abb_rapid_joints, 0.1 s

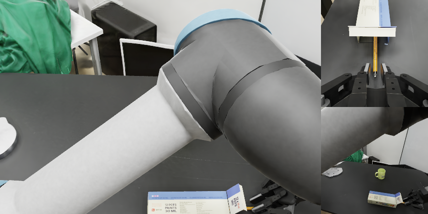R joints -248 -32 77 -94 -77 -166, 384 -436 28, -4 69 -73, 100 6 0, 20. Camera -76 -201 821, 71 3 -70, 4 -100 0
MoveAbsJ [-247.6,-31.6,77.3,-94.1,-77.1,-165.7], vmax, fine, tool0;
g_MoveTo 19.5;

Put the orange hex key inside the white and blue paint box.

MoveAbsJ [-248.3,-27.6,71.3,-85.9,-76.0,-167.7], vmax, fine, tool0;
